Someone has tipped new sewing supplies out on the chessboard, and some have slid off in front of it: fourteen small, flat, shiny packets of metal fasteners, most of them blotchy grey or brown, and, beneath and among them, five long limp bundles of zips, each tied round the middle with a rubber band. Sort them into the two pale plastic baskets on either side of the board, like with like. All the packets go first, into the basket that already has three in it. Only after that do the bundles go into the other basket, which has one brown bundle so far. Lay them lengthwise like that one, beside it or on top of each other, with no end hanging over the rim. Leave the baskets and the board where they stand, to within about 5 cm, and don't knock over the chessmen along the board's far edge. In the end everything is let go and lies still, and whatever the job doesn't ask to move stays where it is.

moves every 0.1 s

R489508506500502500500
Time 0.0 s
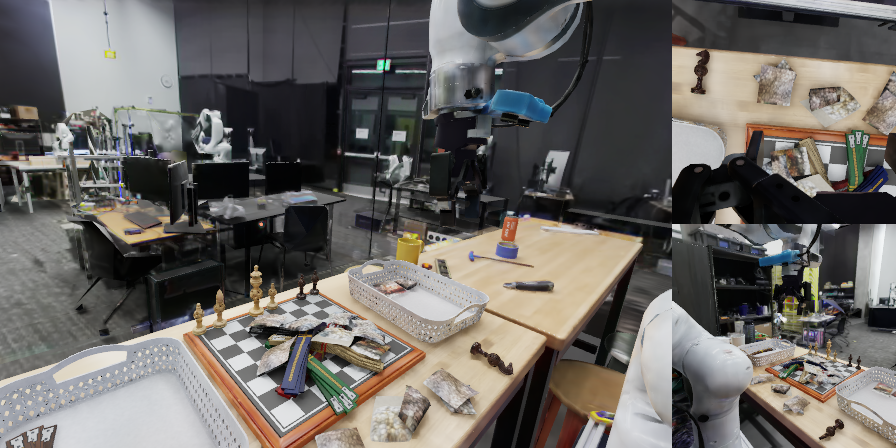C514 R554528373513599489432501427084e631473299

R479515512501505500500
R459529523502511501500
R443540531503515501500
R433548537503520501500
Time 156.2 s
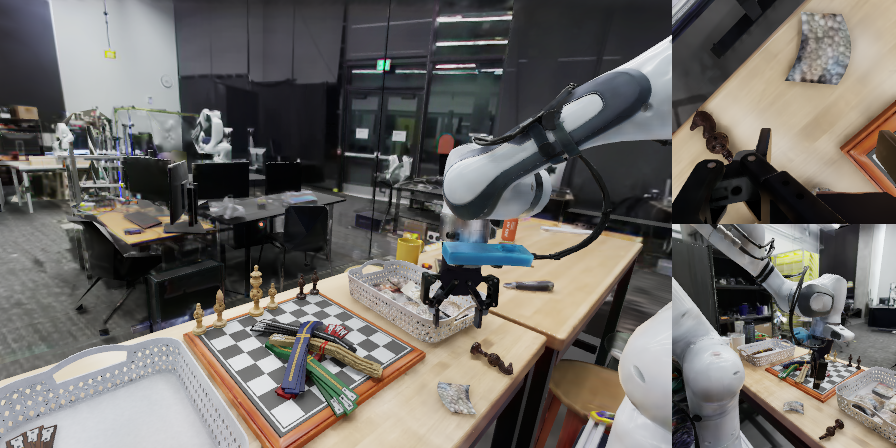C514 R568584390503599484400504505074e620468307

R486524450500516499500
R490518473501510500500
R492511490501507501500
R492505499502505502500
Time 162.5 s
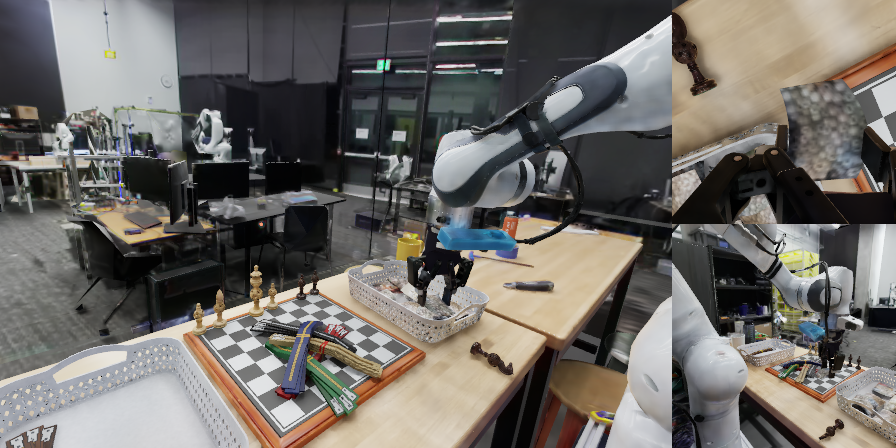C514 R560578414497600496405496468051e615466320

R494507612504467497490
R491508613504468497490
R489518607503476497490
R488529601502483497490
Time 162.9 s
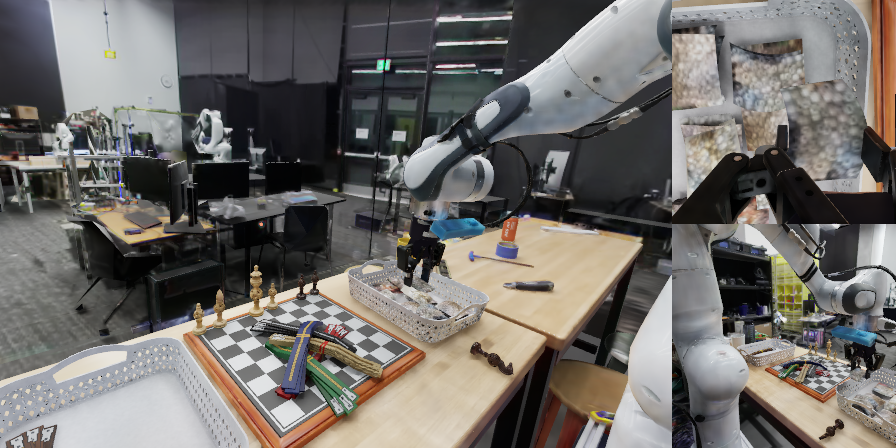C514 R558581440498600500416498445051e602466339

R490543575501490497490
R493553553500495497490
R496548531499497498490
R498538519
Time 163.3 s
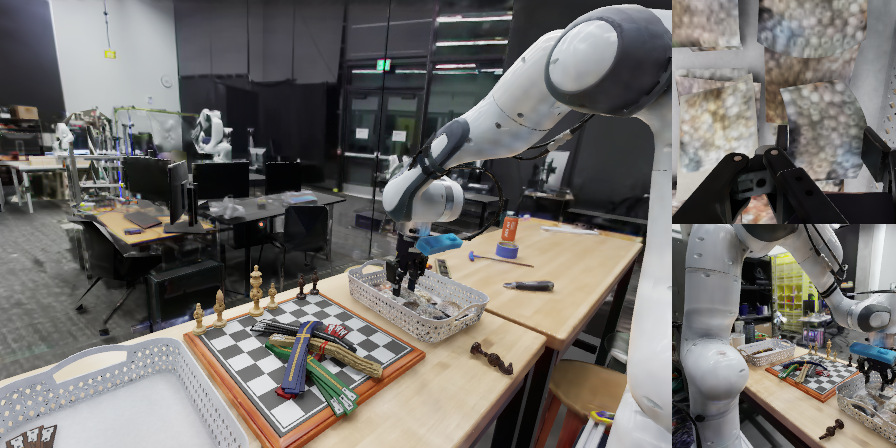C514 R556596454500600500420500440051e590471355

R500518513500499499518
R500504510501500500518
R500496508501500500518
R500495506501500500512
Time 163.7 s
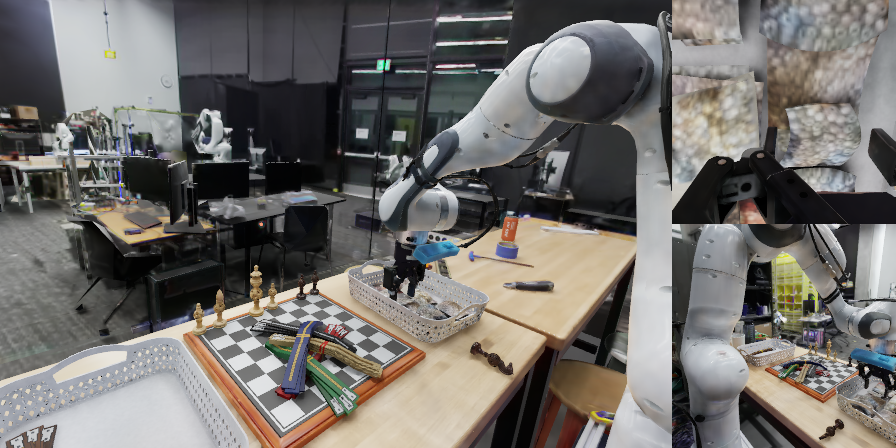C514 R556600455500600500420500440067e587473359

R500495505
R500495505
R501496504
R501497503
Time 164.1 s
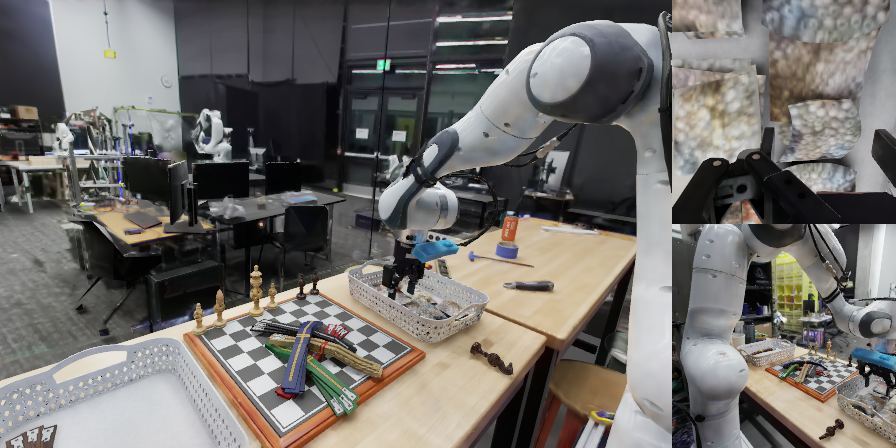C514 R555599456500600501420501440069e587473359

R502498501
hold
hold
hold
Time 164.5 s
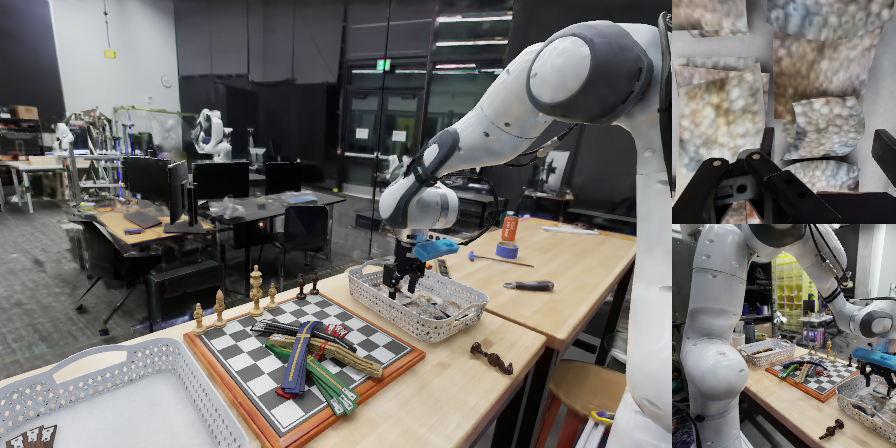C514 R556599457500600501420501441069e587473359

hold
hold
hold
hold
hold
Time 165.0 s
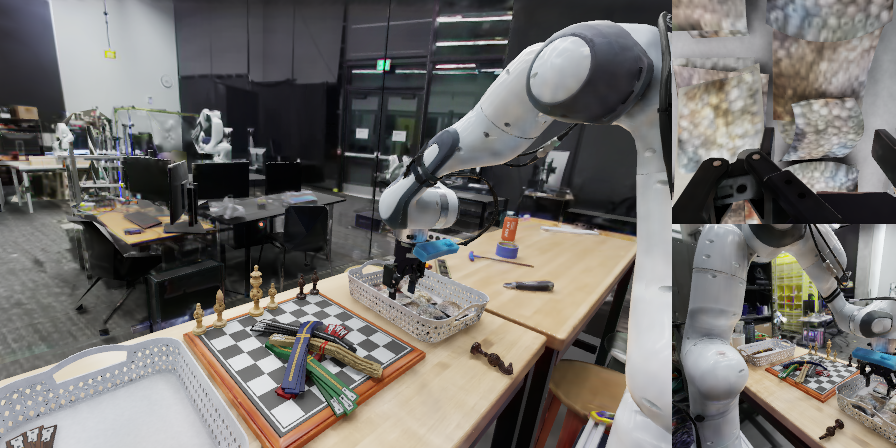C514 R556599456500600501420501440069e587473359

hold
hold
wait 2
R500486500
R500472500
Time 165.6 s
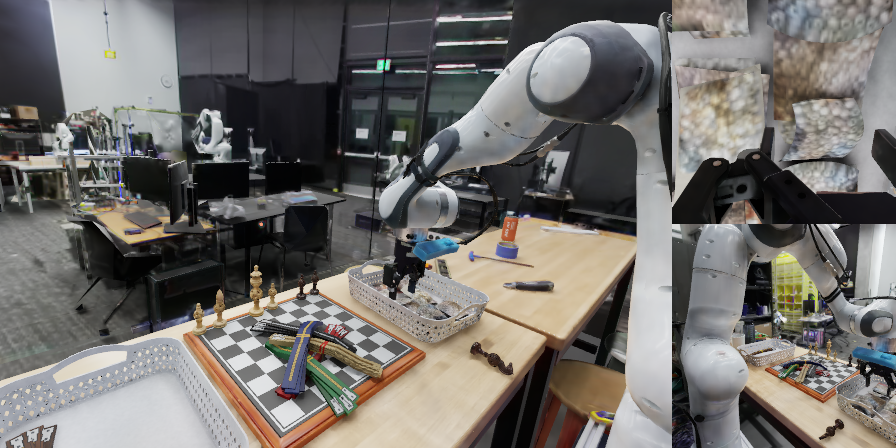C514 R556598457501600500420501440069e588473358

R494449494500503501481
R488431487500506501481
R471433468500511501484
R455443452501515501493
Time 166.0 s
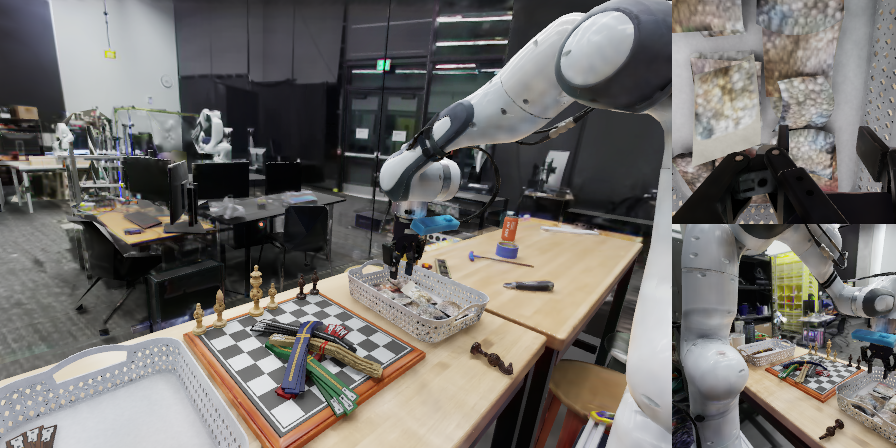C514 R552581454501600500417501445050e592470351

R442466439501519501500
R437486431500522501500
R438500428500524500500
R441506429500525500500
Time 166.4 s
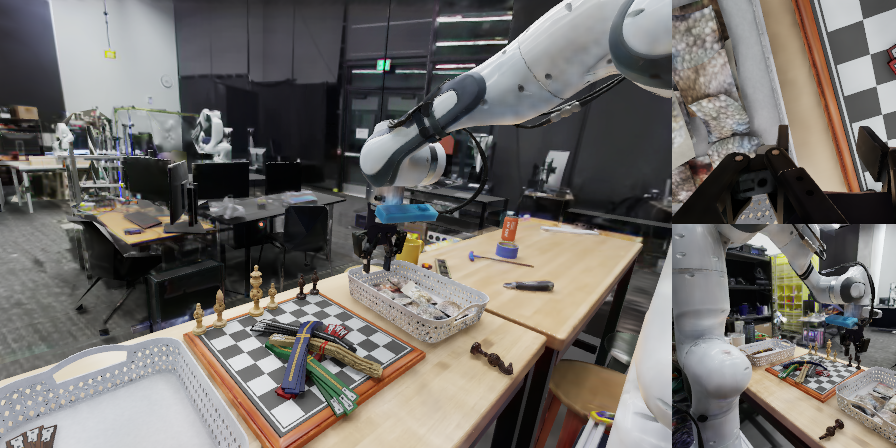C514 R531574436501600500407501463050e594467342

R442506431500526500500
R442504432501526501500
R441503433501525501500
R441502434502524502500
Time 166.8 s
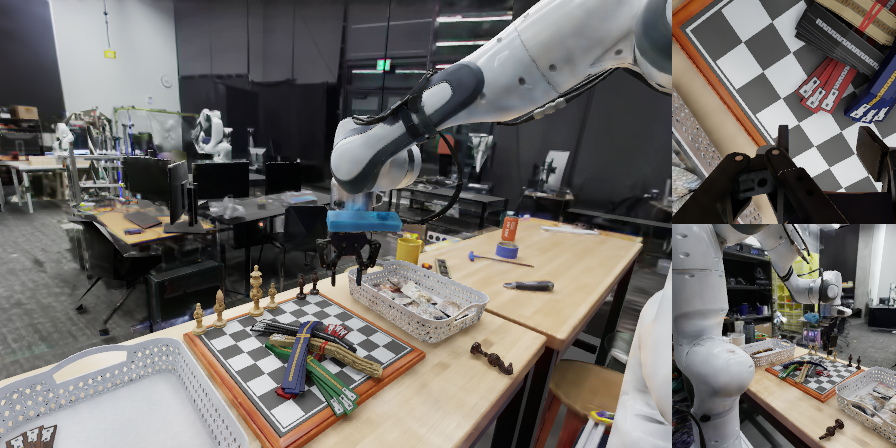C514 R512575415502600499401501488050e593466338

R445502439502521502500
R449502444501519502500
R459502457501514502500
R466502468501509502500
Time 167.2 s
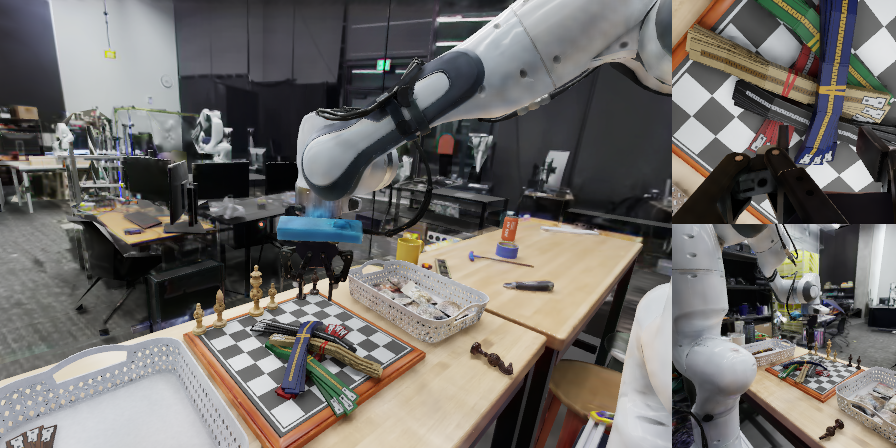C514 R498574398502600499400502504050e591466336

R478503483501505502500
R486504493501503501500
R491505499
R493505501
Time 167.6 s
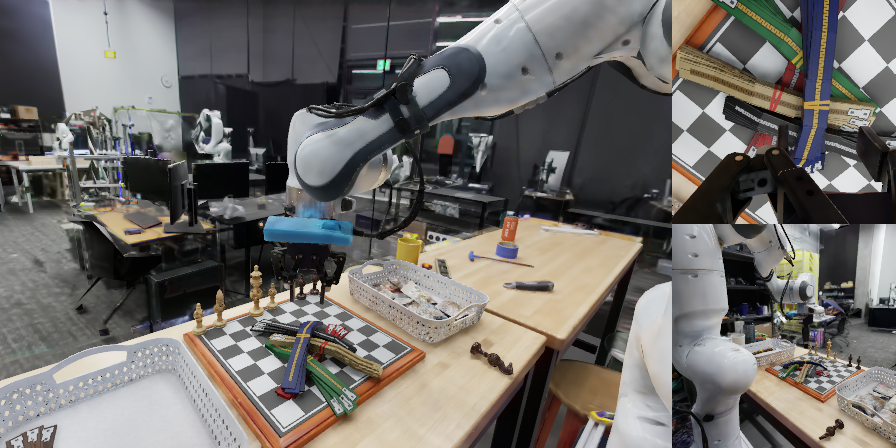C514 R495574395501600500400501506050e590466335

R493505500
R493505500
R493505500
R494504500
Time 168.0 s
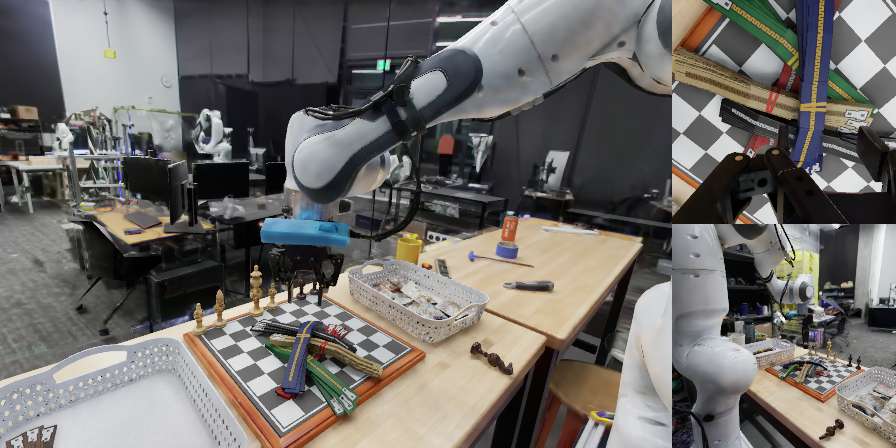C514 R494575395501600500400501507050e589467336

R497502501
hold
hold
hold
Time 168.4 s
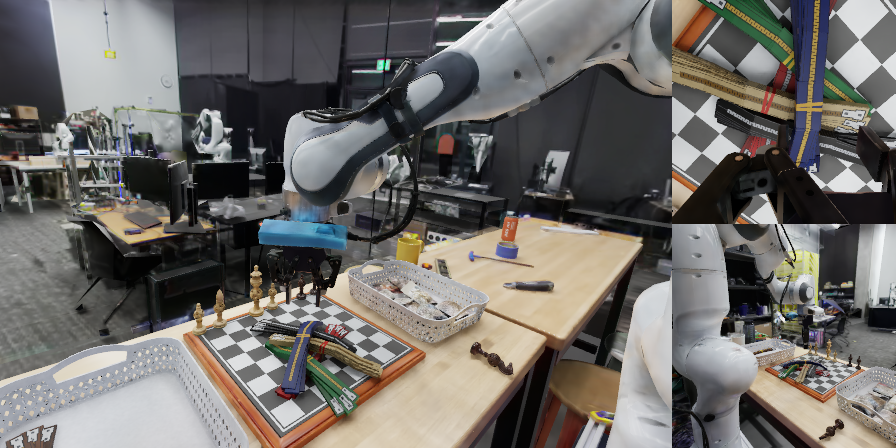C514 R493575395501600500400501508050e589467336

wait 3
R502511501
R503522502500499500500
R503533502
R504541501500498500500
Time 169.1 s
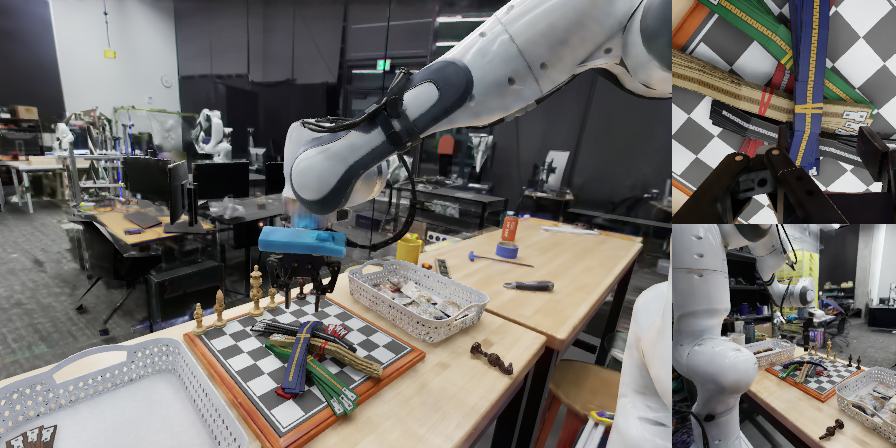C514 R493580396500600501400500508050e587467338

R504540500
R504537499
R504530499
R504525499
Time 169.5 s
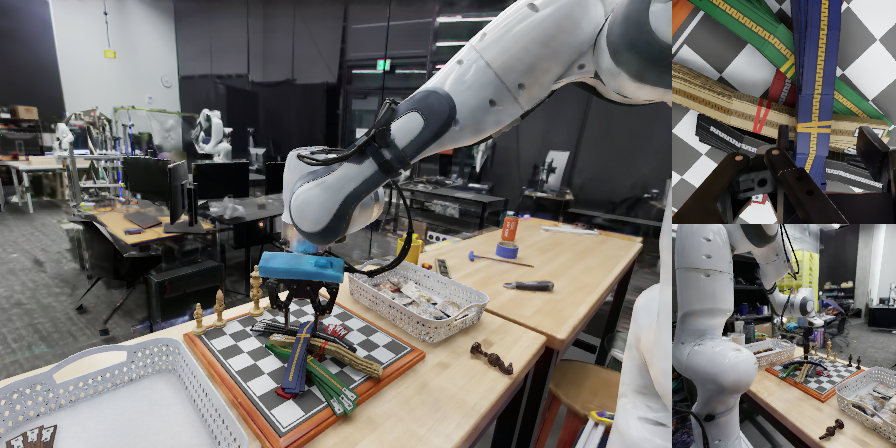C514 R493590396500600501400500507050e583469340

R505519499
R505515499
R505510499
R505506499
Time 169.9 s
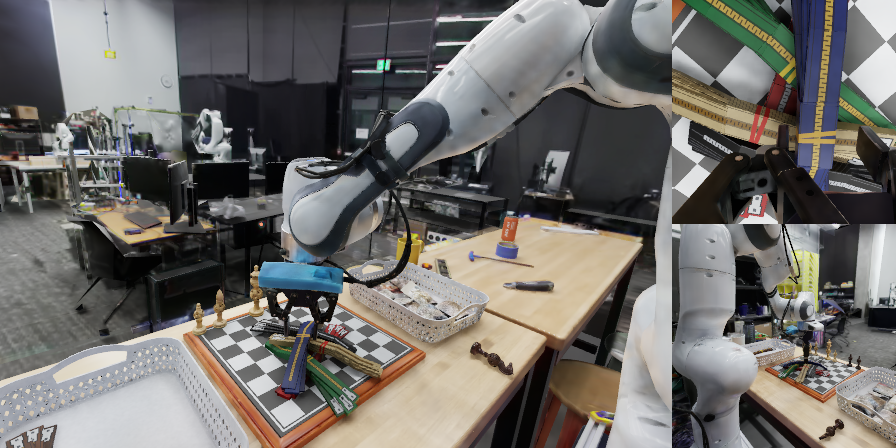C514 R493594396500600500400500507050e581470342

R505504499
R505503499
R505503499500499500460
R504501500500499500460
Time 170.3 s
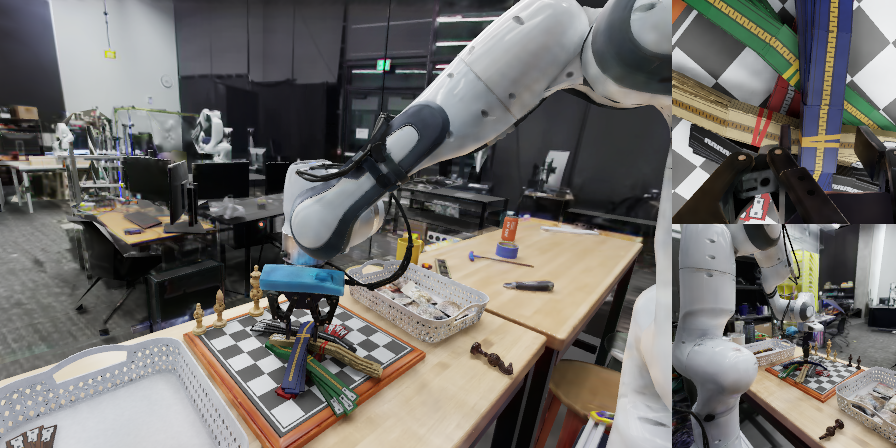C514 R493595396500600501400500507042e581470342

R503500500500499500460
R502499500500499500462
R501498500500500500471
R501498500500500500473
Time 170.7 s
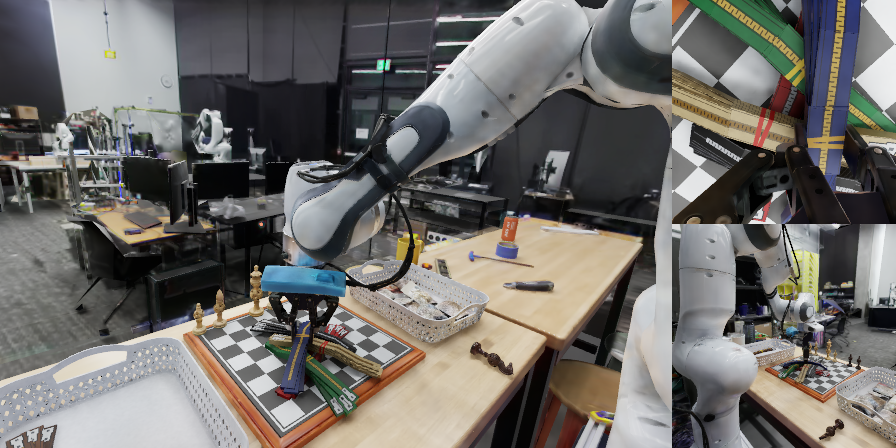C514 R494595396500600501400500506027e581470342

R501498500500500500473
R501498500500500500473
R501498500
R501498500
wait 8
R500485499
R500469499
R498442497
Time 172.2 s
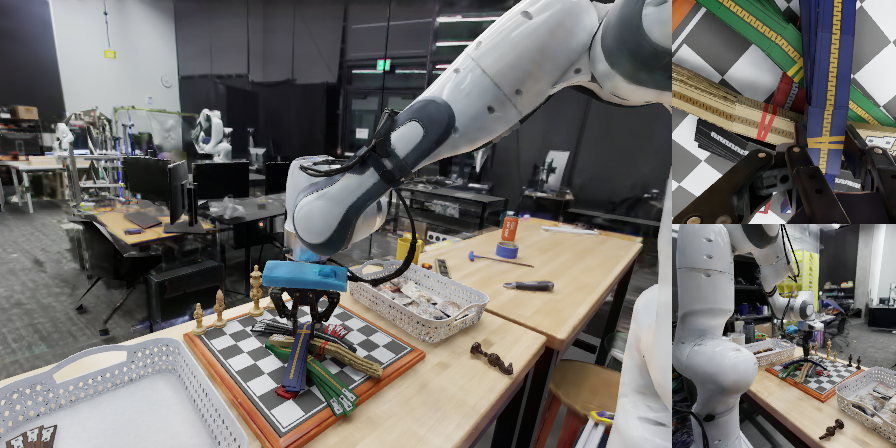C514 R494591396500600501400500506027e583469340

R495420496499499500490
R479415481499492500490
R464421466499486500490
R446448448498479500490
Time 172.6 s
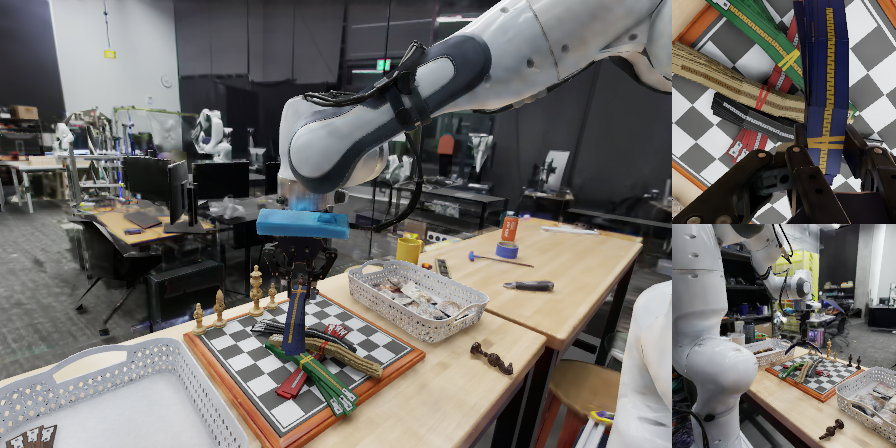C514 R490567390500600503400500497027e590466334

R433473437498475499490
R425493433497472499490
R422503434497470498490
R419507438497470497490
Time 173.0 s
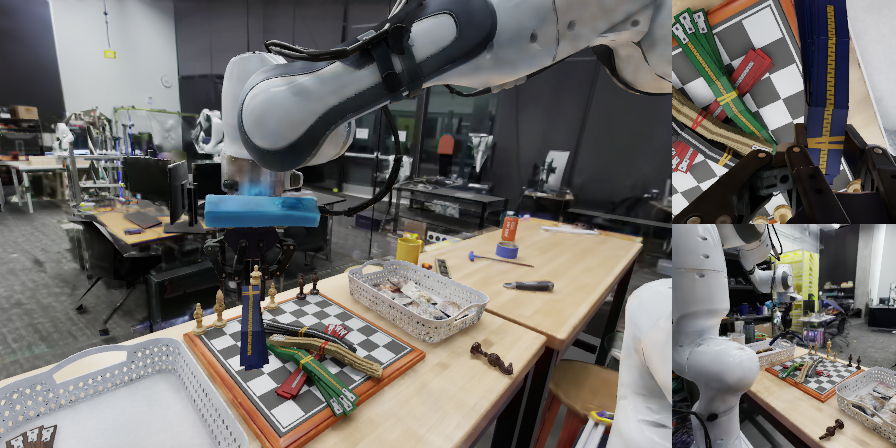C514 R472561368498600503405499468027e585467333

R418508440497470497490
R417509441498472497490
R416510440498474497490
R421528445498480498490
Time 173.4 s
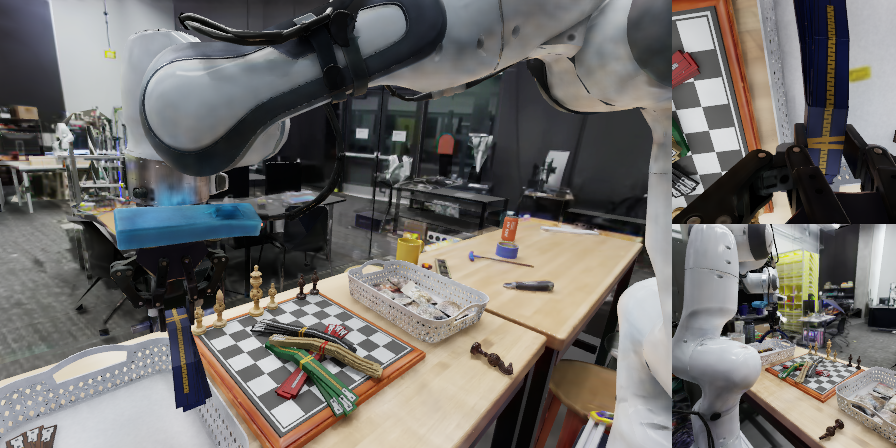C514 R449563346498600502420500440027e569474335

R427546449498485498490
R445568467498492497490
R460582481498496498490
R471582493
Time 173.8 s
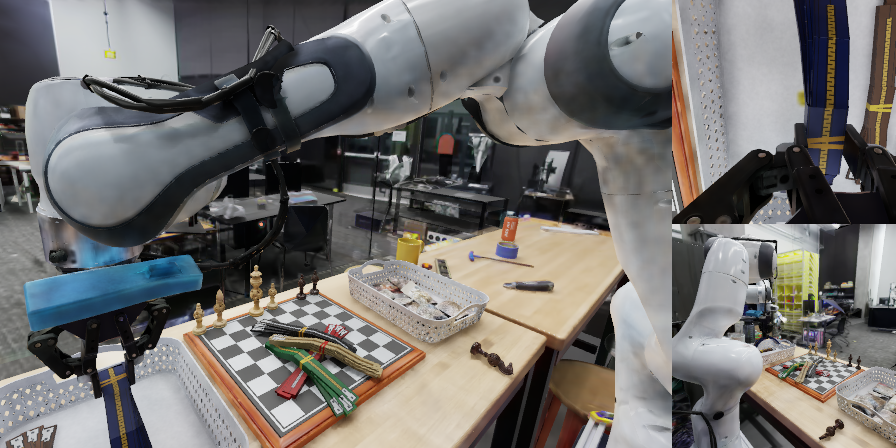C514 R440579337500600501426501433027e556482337

R479577499
R484564500
R488555499
R490543498
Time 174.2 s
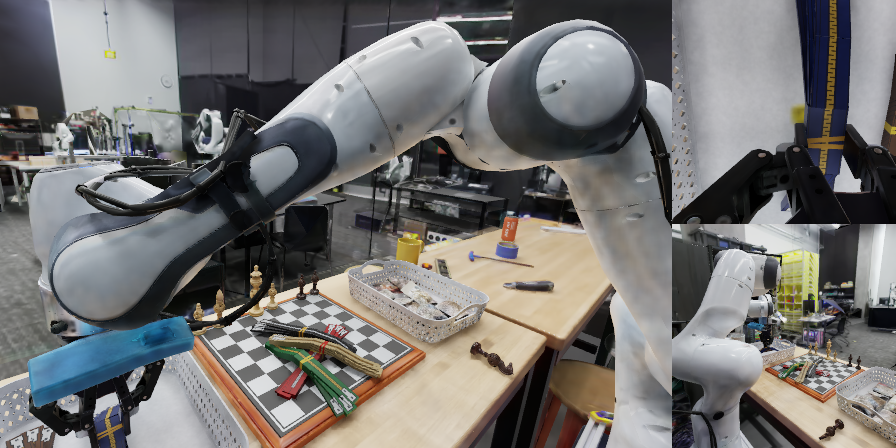C514 R437597338501600499426500432027e549489339

R492535498501503501490
R493524498502503501524
R494516498502503501524
R494511498502502501524
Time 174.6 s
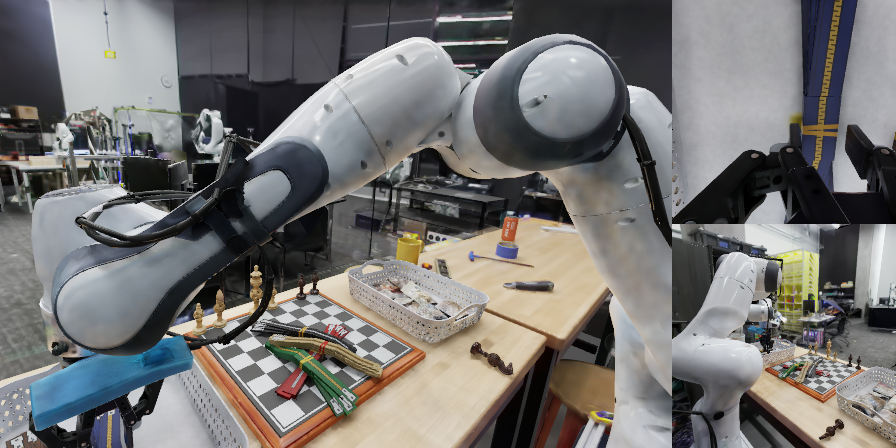C514 R436602337501600499426500432038e547491340

R495509499501502501517
R495510499501502500508
R495510499
R495509498
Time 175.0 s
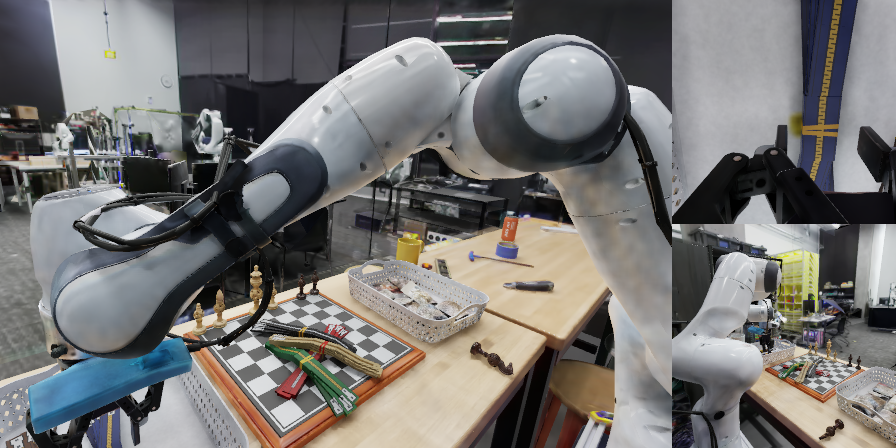C514 R436603337501600500426500433051e547491339

R495508498
R496505499
R496501501
R496499501
